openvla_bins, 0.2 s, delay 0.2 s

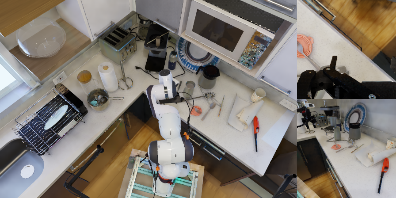R 162 32 1487, 19 56 81, -98 8 17, 88. Camera 1502, 0 -49 -87

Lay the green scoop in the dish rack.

87 119 131 129 129 149 226
